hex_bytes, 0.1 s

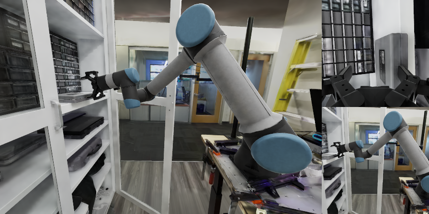R -406 51 655, -95 26 17, 25 97 -4, 85. Camera 371, 1 21 98, 100 -4 0

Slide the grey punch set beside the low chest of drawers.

7DF7E087E80080080000A
